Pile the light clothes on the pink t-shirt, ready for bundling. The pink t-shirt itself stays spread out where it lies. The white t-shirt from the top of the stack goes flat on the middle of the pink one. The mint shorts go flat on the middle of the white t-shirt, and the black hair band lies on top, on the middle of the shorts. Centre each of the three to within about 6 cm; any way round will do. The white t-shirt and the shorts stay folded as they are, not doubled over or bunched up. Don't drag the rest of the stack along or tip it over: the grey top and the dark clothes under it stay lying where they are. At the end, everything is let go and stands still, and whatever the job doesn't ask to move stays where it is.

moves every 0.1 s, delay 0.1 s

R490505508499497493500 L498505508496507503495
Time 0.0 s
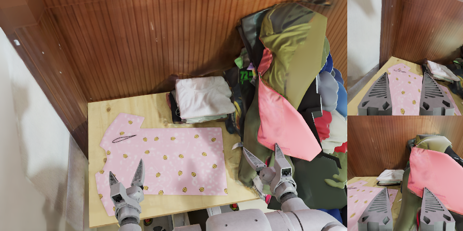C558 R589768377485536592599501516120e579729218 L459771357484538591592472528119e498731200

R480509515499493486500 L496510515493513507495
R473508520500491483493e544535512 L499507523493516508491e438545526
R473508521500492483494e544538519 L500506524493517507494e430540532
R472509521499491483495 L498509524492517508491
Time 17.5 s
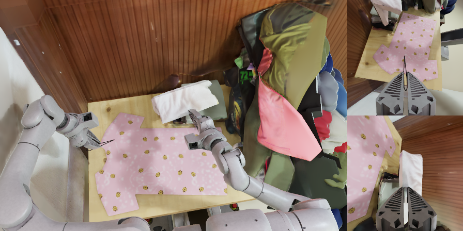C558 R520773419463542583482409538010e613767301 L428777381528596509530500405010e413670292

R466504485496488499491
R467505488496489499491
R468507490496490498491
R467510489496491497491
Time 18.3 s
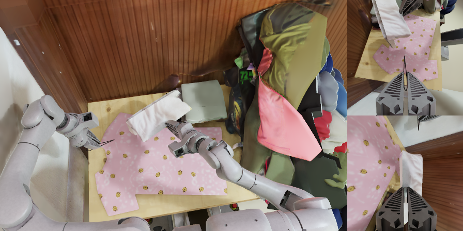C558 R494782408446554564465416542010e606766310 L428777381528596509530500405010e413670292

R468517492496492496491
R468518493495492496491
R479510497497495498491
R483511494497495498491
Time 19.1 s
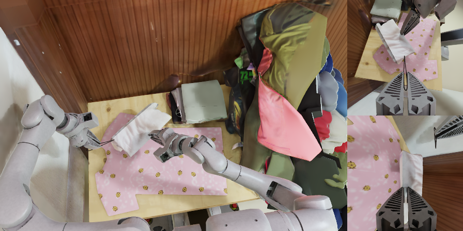C558 R478794401441563551453422542010e600765315 L428777381528596509530500405010e413670292

R523516475e528503484
R527515476e531501483
R521511483
R521513482
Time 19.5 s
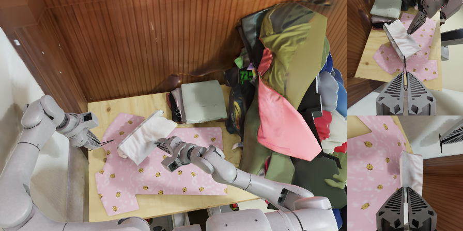C558 R487799392441564550452423542010e610765309 L428777381528596509530500405010e413670292

R524513480
R521512485
R522515485498500498491
R525517482498500498491
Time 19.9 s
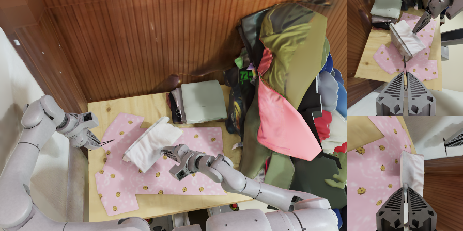C558 R494802386441564550452423542009e618765303 L428777381528596509530500405010e413670292

R518513486
R516515486497501498492
R519516485497501498492
R515513489
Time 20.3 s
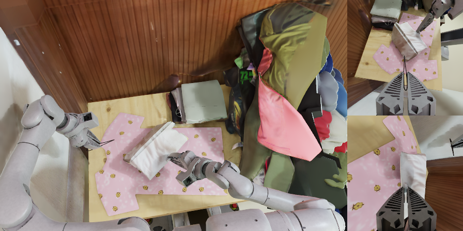C558 R502808379443566548450425544009e624764299 L428777381528596509530500405010e413670292

R500500500500500500492
R500500500
R502502499
R503503498
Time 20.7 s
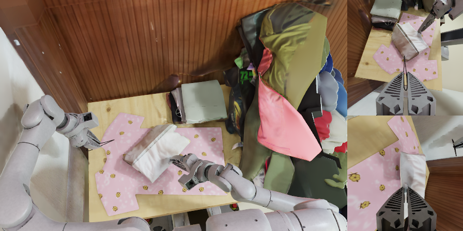C558 R503809378443566548450425544009e626763297 L428777381528596509530500405010e413670292

hold
hold
hold
hold
R506507496498500498492
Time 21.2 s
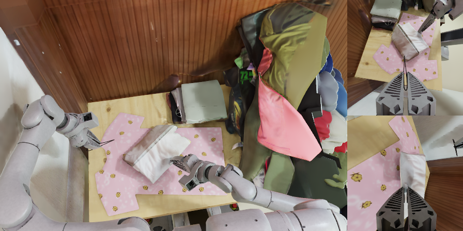C558 R503809378443566548450425544009e627763296 L428777381528596509530500405010e413670292

R511513493497500497492
R512515491497501497492
R513516489497501497492
R513516489497501497492
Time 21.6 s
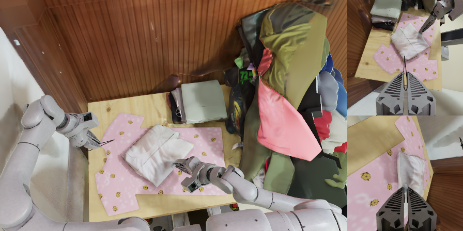C558 R507814375446570546448429546009e628762295 L428777381528596509530500405010e413670292

R513517489497500497492
R509508492498500498514
R505499494499500499513
R506491493499500500524
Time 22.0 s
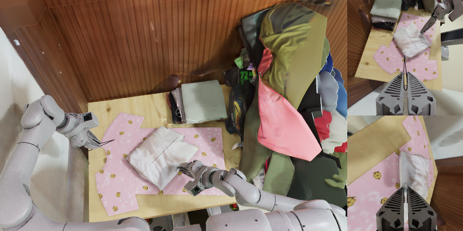C558 R510817372447572545446431548019e631761294 L428777381528596509530500405010e413670292

R510486493500500500515
R516480491500501500508
R520477489
R521480505501506501511
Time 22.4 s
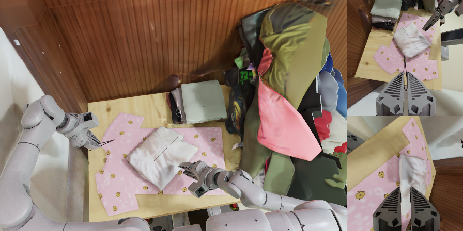C558 R515808369447572545446430548034e635759292 L428777381528596509530500405010e413670292

R521485519501510501511e502499493
R517489520501510501506
R514489522502510502513
R516489528502511502513
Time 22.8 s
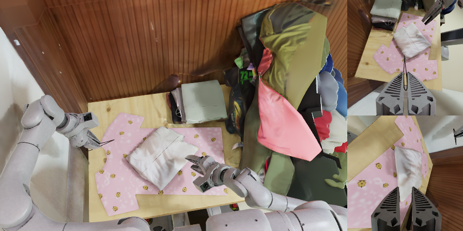C558 R522803377453569554454428552050e636758291 L428777381528596509530500405010e413670292

R518490531502512502507
R511494519501507502500
R511496520501508501511
R515496527501511501511
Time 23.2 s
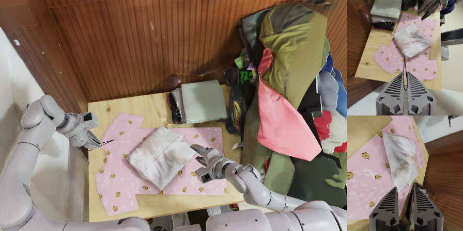C558 R528800387459567561462426556061e633760291 L428777381528596509530500405010e413670292

R516495532501512502506
R517497534501512501500
R518499536500512501500
R516500535500512501500
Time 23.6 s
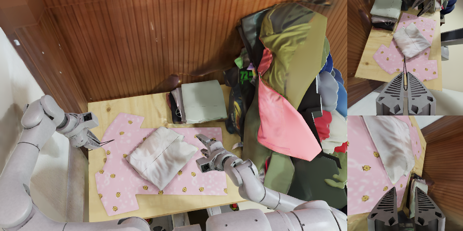C558 R535799399469566568473425560066e627763293 L428777381528596509530500405010e413670292

R516502535500512500500
R516504534499511500500e482505519
R515505534499511500500e482503520
R508503521499507501500
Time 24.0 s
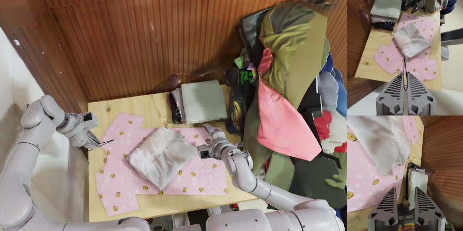C558 R542801413480567572483426565066e620765299 L428777381528596509530500405010e413670292

R506504520500506501500
R508507524499506500500
R508506525499506500500
R505503519499505501500
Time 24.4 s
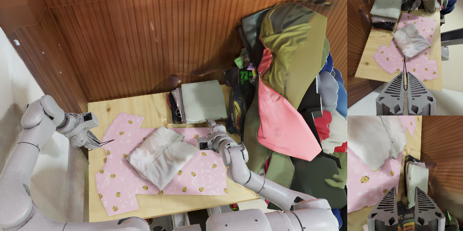C558 R545804421486567572487426566066e615766303 L428777381528596509530500405010e413670292

R501505514500503501500
R499506512
R499506510e498498509
R499504509e500497510
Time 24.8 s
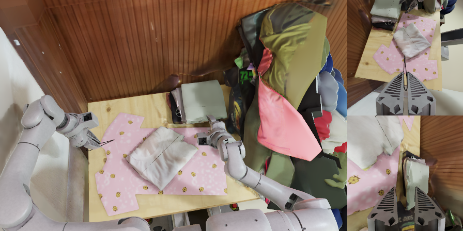C558 R545806426487567573490426566066e612766305 L428777381528596509530500405010e413670292

R499503507
R499504506
R498504505
R498504504
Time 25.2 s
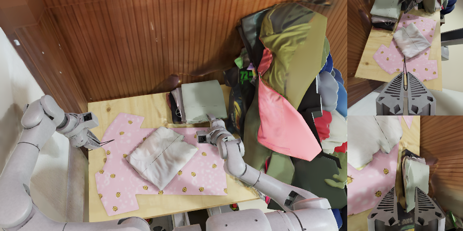C558 R545808428488567573490426566066e612766307 L428777381528596509530500405010e413670292

R498503505
R498502504
R499500503
Re501498506
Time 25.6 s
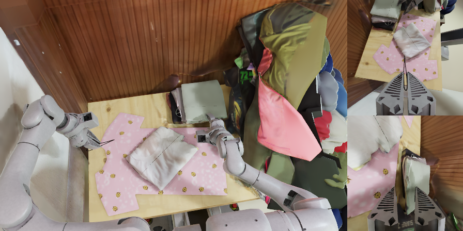C558 R545809429488567573489426566066e612766308 L428777381528596509530500405010e413670292

Re501498506
hold
hold
hold
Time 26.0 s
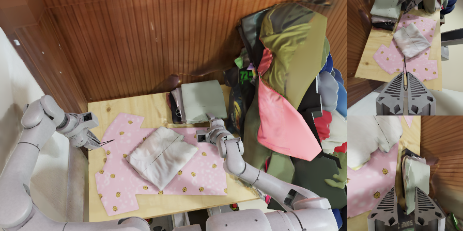C558 R545809429487567573490426566066e612765308 L428777381528596509530500405010e413670292

hold
hold
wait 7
R500502500
R500504500
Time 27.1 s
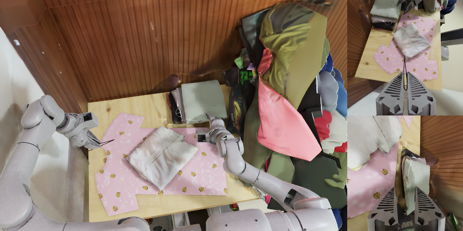C558 R545808430487567573490426566066e612765309 L428777381528596509530500405010e413670292

R500506499500501500500
R500508498
R500508498
R501508499
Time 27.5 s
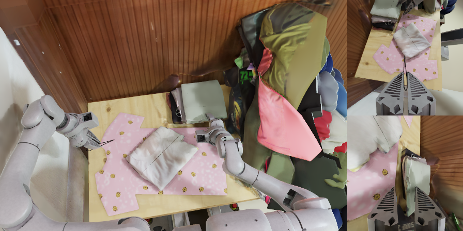C558 R545810430488567573491425566066e611765308 L428777381528596509530500405010e413670292

R500506498
R500507498
R500508498
R500509498
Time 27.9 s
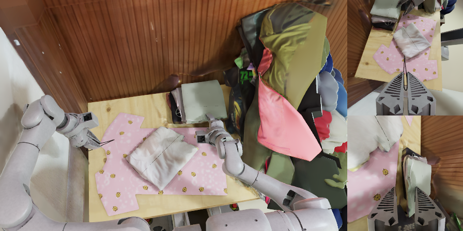C558 R545812430488567574491425566066e611766308 L428777381528596509530500405010e413670292

R500500500
R500500500
hold
hold
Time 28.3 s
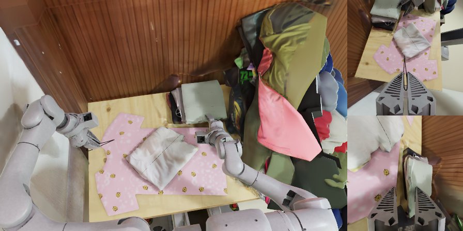C558 R545812430488567573491426566067e611766307 L428777381528596509530500405010e413670292

R501501499502500500500
R501502497
R502503491503500500500
R503502488505500501500
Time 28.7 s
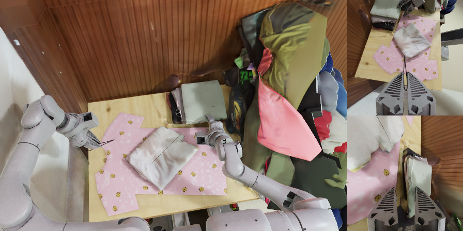C558 R545812429487564575491423564067e612766304 L428777381528596509530500405010e413670292

R503503487505500501488
R504502488504501500488
R503498493503501500480
R501496496502500500486
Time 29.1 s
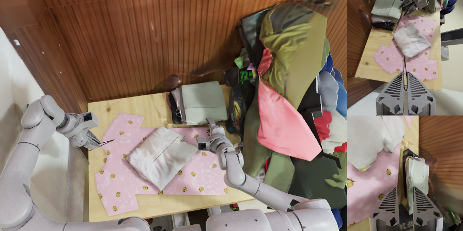C558 R545811426487559579492419559045e614767299 L428777381528596509530500405010e413670292

R501494501501500500479
R501493503501500500486
R501492505500500500481
R501491507500500499488
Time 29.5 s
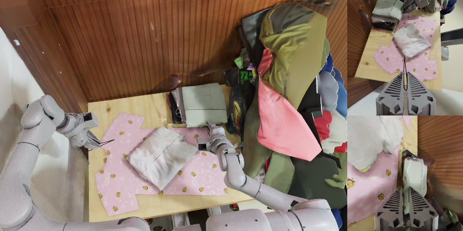C558 R545810426486559580492419559015e614767299 L428777381528596509530500405010e413670292

R501492505501500499485
R500495503501500500487
R500498501501500500488
R500498501501500500488
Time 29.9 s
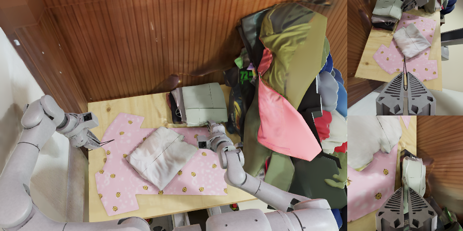C558 R545808427487559580492419558013e614767300 L428777381528596509530500405010e413670292

hold
R500497500504500500490
R500495500508500501490
R500498499505500501490
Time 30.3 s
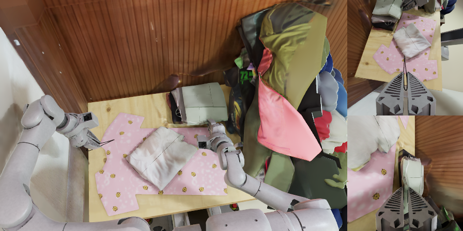C558 R545806428486553584493415553013e614767299 L428777381528596509530500405010e413670292

R500504497
R500502499
hold
hold
